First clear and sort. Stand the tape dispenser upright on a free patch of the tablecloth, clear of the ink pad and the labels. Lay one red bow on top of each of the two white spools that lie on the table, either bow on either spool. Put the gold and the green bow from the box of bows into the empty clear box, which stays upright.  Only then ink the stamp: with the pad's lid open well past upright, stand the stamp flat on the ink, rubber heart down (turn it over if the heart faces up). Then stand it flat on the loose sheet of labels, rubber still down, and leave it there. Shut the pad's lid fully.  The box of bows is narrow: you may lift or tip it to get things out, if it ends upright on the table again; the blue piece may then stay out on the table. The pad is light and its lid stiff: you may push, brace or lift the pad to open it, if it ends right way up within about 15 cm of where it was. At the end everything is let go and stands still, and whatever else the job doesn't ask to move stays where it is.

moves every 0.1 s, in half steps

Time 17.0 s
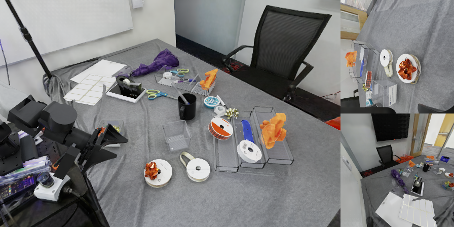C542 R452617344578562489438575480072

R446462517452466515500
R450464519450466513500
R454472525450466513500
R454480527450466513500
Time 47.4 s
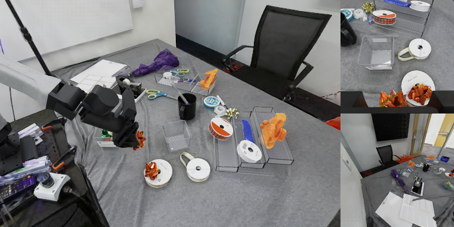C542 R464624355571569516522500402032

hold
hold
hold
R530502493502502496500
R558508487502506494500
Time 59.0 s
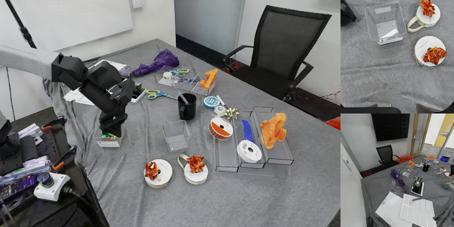C542 R447621369548588501501501400067

R429522545502510518500
R421524547500510520500
R431520535500510518500
R439518535500508516495
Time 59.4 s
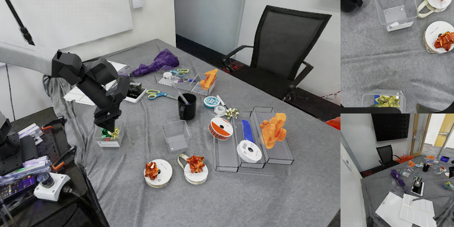C542 R439623377542591500499501400065

R446518527500510516495
R448518523498510514500
R452516517498508514500
R456514515498508512500
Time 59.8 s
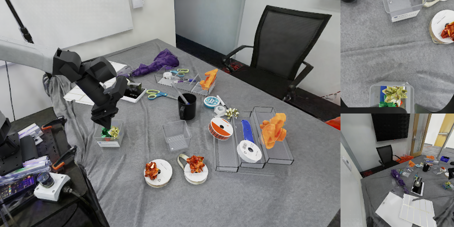C542 R434624381538593499497500400061

R462512511500506510500
R464512509500506510500
R466512507498506510500
R466512507498506510500
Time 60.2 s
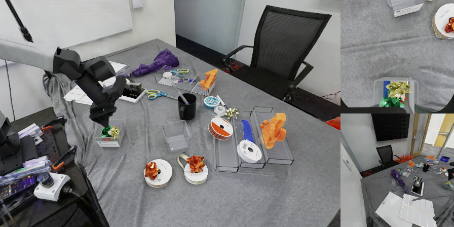C542 R432624384536593499496500400061

R466514509498504510500
R470512503498504508500
R474512500498504508500
R478510496498504506500
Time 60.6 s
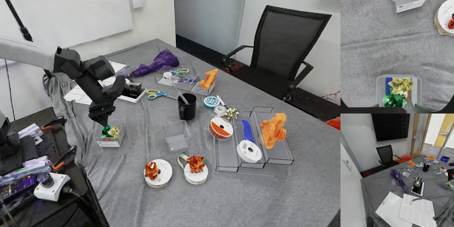C542 R430625385534594499496500400061

R480508496498504506500
R480508496500504506500
R480508496500504506500
R482508496
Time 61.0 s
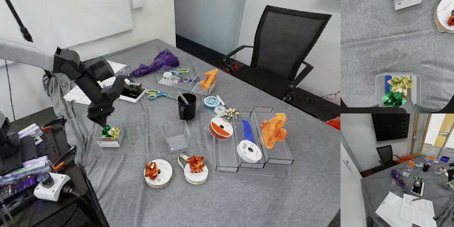C542 R429625385533594498495500400061

R490506498
R496502500
hold
hold
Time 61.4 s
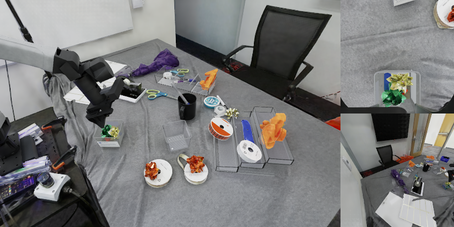C542 R428626384532595498494500400061

hold
R516526496492500498500
R530552495486498496500
R530552495488498496500
R532570495492498498500
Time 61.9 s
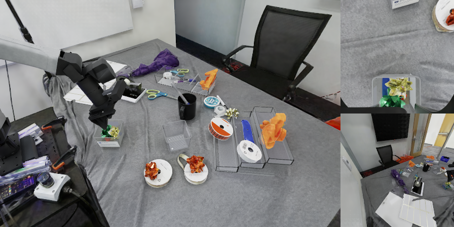C542 R430629384533594494494496400061

R530578493
R534578495496498500495
R534578497498498500495
R534570495498498498495
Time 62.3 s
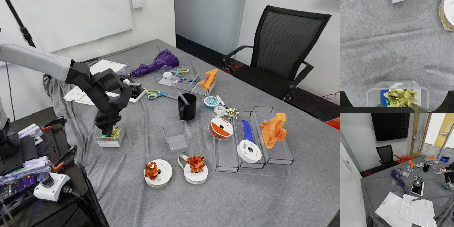C542 R432638384532594493494495400055

R532564493
R526548492
R520538492
R514530496
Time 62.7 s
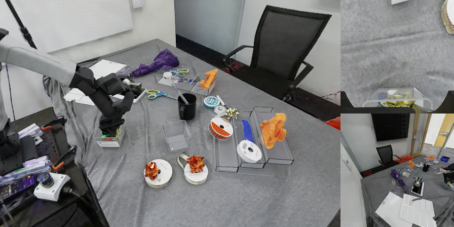C542 R435641384534594493494494400053

R510530496
R508530496
R506530496
R504526496500498504495
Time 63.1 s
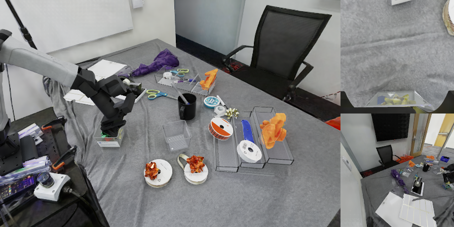C542 R435644383534594492494494400052

R502516498500498502495
R502506500500500500495
R504500500500500500495
R504500500500500500495
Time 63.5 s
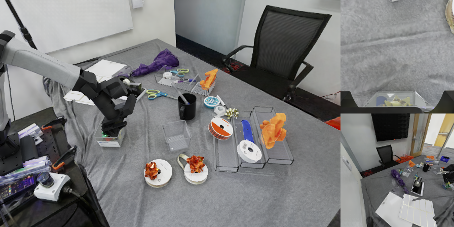C542 R435645383533594492495494400046

R502500500500500500495
R502500500500500500495
R502500500500500500495
R502480500500500500508
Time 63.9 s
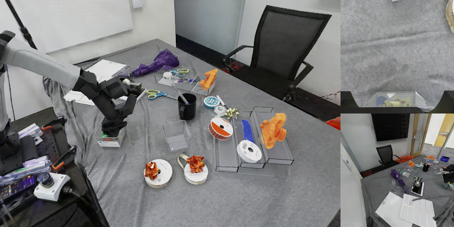C542 R435645383533594493495494400046

R500458500
R498426500
R496398500
R506378500502498496500
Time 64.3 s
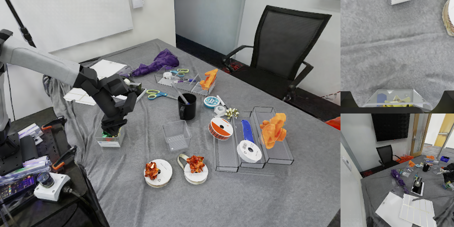C542 R436640383531595492495493400046

R516364500502498494500
R538376497504496490500
R552398495504494490500
R550422493504492492500
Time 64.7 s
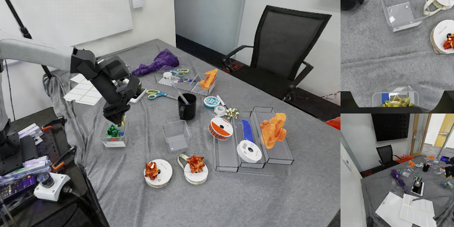C542 R445624383539592494496496400046

R528452494502492498500
R514476496500492506500
R502486500498492510500
R508482500500492508500
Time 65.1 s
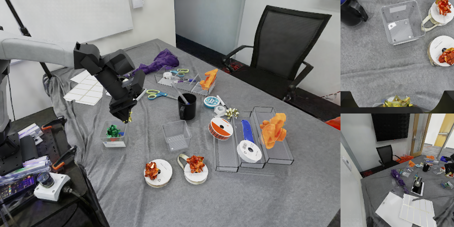C542 R452620382541591496498496400046

R510474500500494504500
R506472498
R504474500500496502500
R500480502
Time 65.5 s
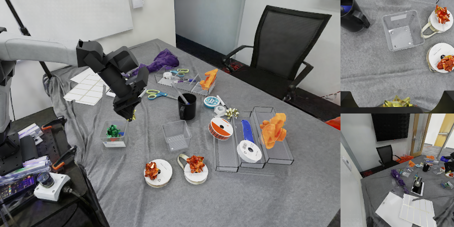C542 R456618381542591497500496400046

R498482502502496504500
R500482500
R498482500
R494484500
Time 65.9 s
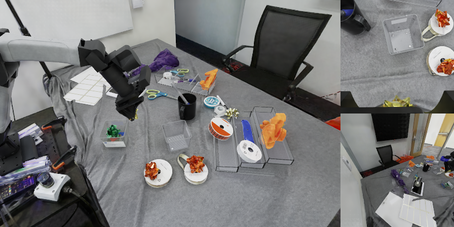C542 R458617381542591498501497400046

R488486504
R486488504
R486488504
R488488504
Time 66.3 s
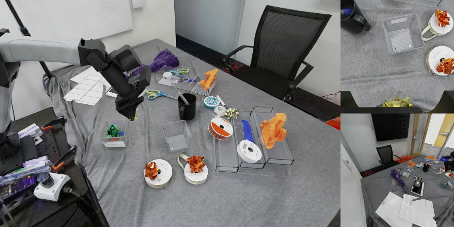C542 R457616381541591498501497400046

R490488504
R492490504
R496492504
R498494504
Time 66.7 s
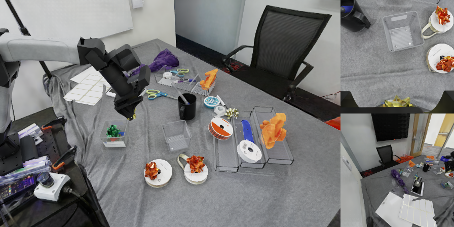C542 R456616381539592498501497400046

R500494504
R502494504
R502494502
R502494502
R502494500
R502494500
R502494500
R502494502
R502494500
R532498497502494486500
R564500493504486474500
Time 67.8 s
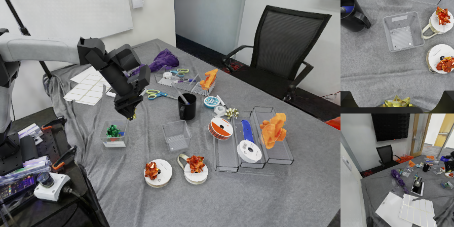C542 R458616381541591499503497400046

R574502495504484472500
R586510487507482468500
R592518484505482468500
R584528485504482472500
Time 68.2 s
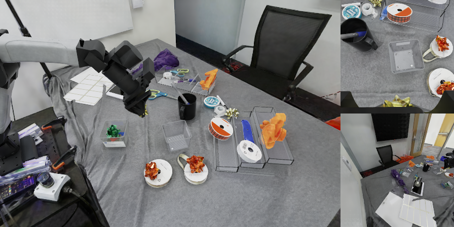C542 R469612380557582506510500401046

R588540488504480474500
R590550490504478474500
R582552491504480478500
R582544489502486484500
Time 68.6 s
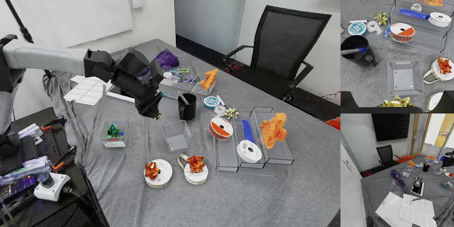C542 R481615379566574513519501402046

R586532489500490490500
R590526490500492492500
R580534487
R538574485498498510500
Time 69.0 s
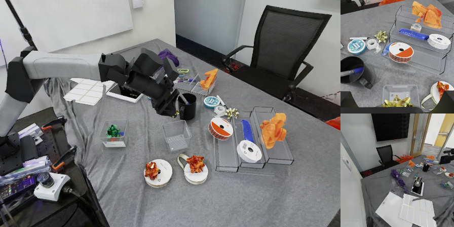C542 R497612379574566517522500403046

R506614484498500520500
R482640488496500526500
R480642490496500526500
R486628490498500520500
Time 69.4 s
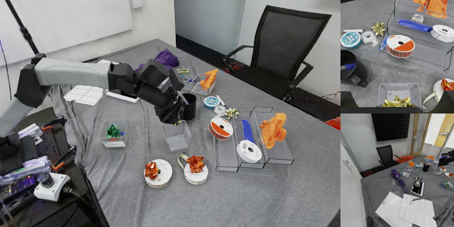C542 R497623378569571516522500403046

R492598492498500514500
R496582492498500510500
R500572492498500506500
R500574492498500506500
